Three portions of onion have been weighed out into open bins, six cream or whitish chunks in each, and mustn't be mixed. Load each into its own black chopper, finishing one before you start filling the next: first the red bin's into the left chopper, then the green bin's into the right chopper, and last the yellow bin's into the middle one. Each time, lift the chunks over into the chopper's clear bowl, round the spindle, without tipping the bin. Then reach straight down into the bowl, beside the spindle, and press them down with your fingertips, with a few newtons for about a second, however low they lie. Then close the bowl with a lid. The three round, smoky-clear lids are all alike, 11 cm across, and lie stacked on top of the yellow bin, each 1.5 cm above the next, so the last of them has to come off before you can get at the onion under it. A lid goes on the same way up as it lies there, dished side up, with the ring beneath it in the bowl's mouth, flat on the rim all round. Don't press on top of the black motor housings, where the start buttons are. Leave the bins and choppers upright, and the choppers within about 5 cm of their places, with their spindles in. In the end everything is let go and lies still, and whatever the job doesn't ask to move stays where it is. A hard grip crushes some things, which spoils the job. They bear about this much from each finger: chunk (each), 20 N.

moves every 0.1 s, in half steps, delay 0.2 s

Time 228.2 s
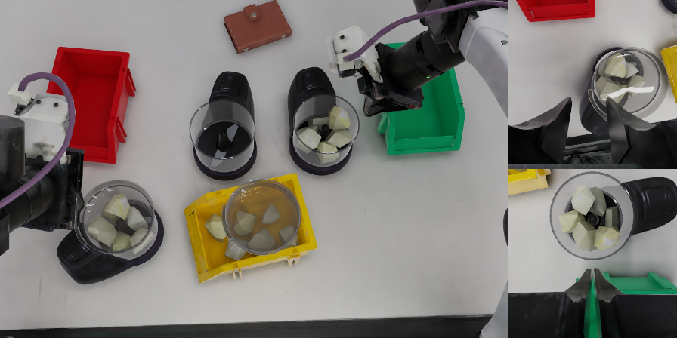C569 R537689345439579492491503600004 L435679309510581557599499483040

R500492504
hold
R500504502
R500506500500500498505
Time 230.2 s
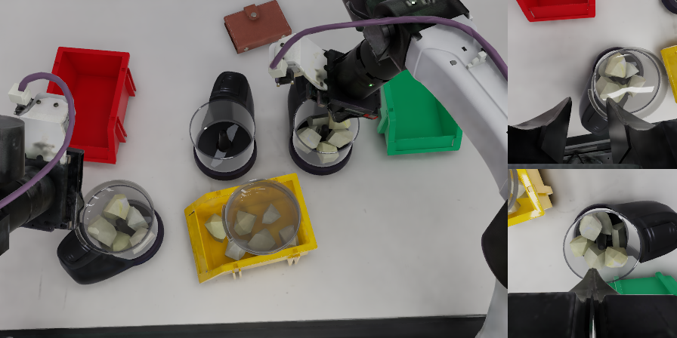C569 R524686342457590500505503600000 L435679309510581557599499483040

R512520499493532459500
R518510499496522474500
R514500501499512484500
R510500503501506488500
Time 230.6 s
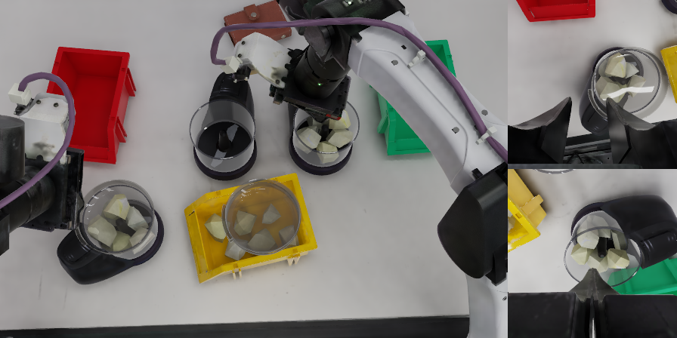C569 R520688342477597503523502597000 L435679309510581557599499483040

R506502504501504490500
R504502506503502492500
R502502506502502494500
R500504504
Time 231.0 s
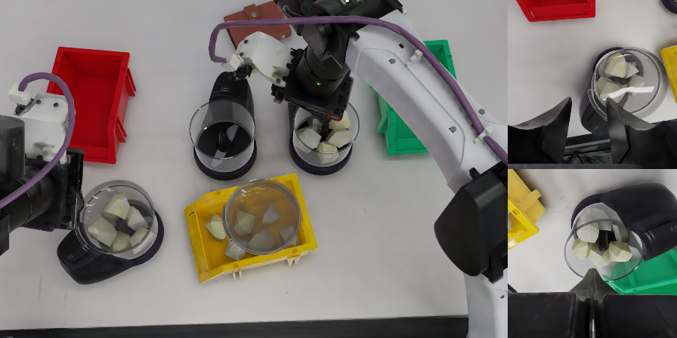C569 R522688342481598503527502596000 L435679309510581557599499483040

R500504502
hold
hold
hold
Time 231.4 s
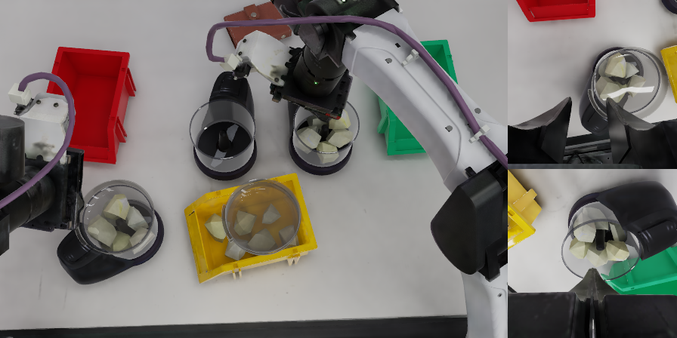C569 R522688342483598504527501596000 L435679309510581557599499483040

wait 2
R506504506502494496500
R511510513507488492500
R523520524511476485500
R534528534517466479500
R537540541520460475500
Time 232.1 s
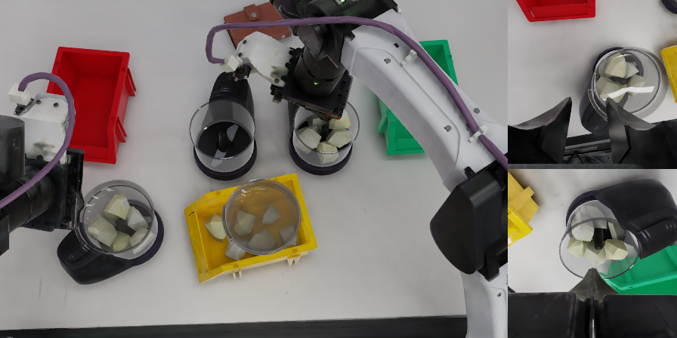C569 R523689343485599505526499597000 L435679309510581557599499483040

R541544545520458473500
R529536540515468481500
R518532533511478487500
R510530525505488492500
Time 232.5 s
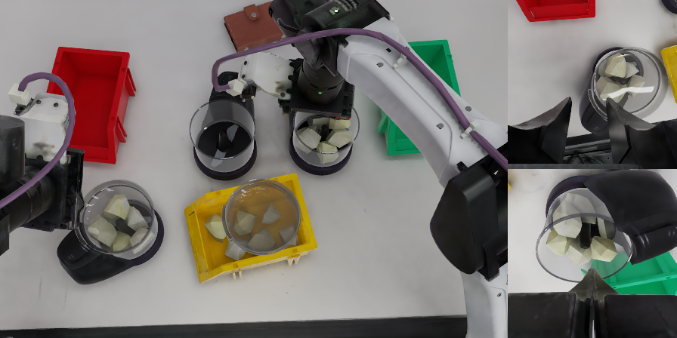C569 R527694346495600508509492599000 L435679309510581557599499483040

R509534515501492492500
R509538509496494494500
R508536507496496494500
R508532505496496496500
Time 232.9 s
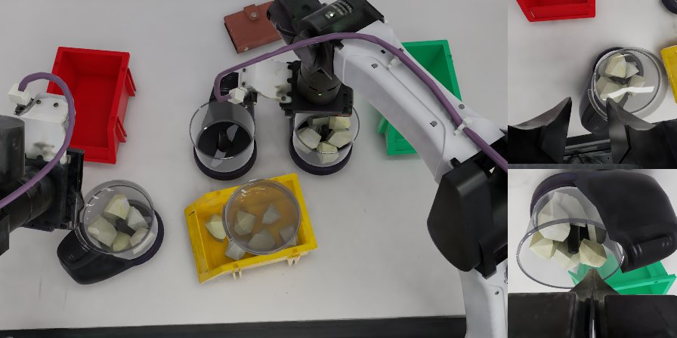C569 R528697349498599511503489599000 L435679309510581557599499483040

R508532503496498496500
R508526503
R508522503
R508520503
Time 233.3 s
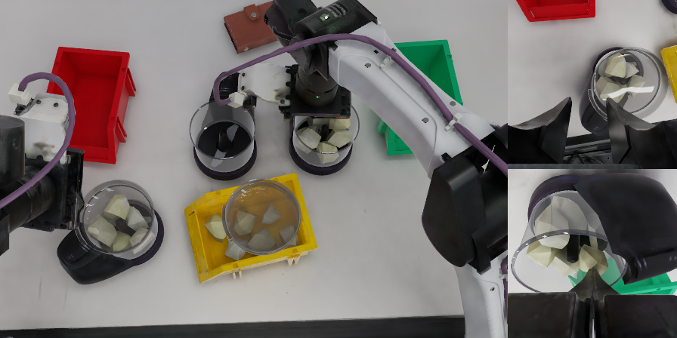C569 R528700349500600509502491600000 L435679309510581557599499483040

R508520503
R506518502
R504514500
R502510500
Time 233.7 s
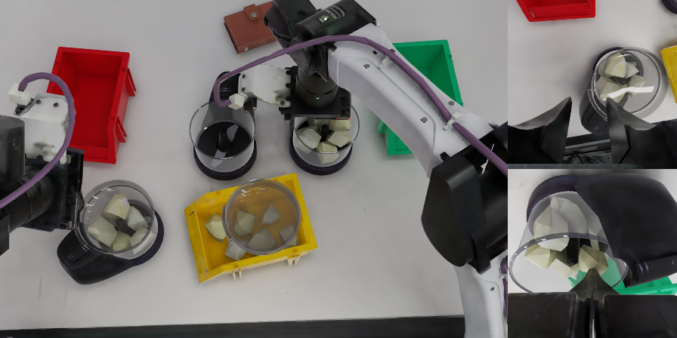C569 R528701349500600509502491600000 L435679309510581557599499483040

R502510500
R502508500
R502508500
R502506500
